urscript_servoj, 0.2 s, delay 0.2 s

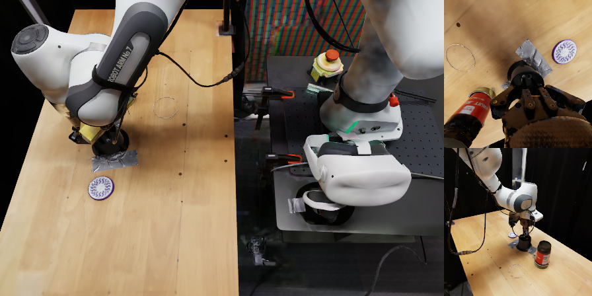R joints 6 42 5 -96 -6 139 43, 670 116 46, 0 0 -100, 50 86 0, 18. Camera 319 475 729, 3 -45 -89, -100 -7 0
servoj([0.0985, 0.7256, 0.0818, -1.6782, -0.0986, 2.4285, 0.7459])
rq_move(203)

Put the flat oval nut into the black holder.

servoj([0.0871, 0.5437, 0.0983, -1.6911, -0.0749, 2.2522, 0.7230])
rq_move(68)
